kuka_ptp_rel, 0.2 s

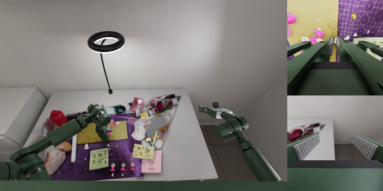R joints 112 -88 72 77 -9 -52 -157, 671 -429 174, 75 -2 -66, -2 -100 2, 85. L joints -114 -96 137 -60 -14 81 37, 512 238 23, 0 0 -100, -99 -16 0, 8. Torso joints 344. Base. Camera 114 -2 905, 67 -1 -74, 0 -100 1

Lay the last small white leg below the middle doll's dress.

L: PTP_REL {A1 0.00, A2 0.00, A3 0.00, A4 0.04, A5 0.01, A6 -0.05, A7 -0.05}
L: GRIP(4.1)
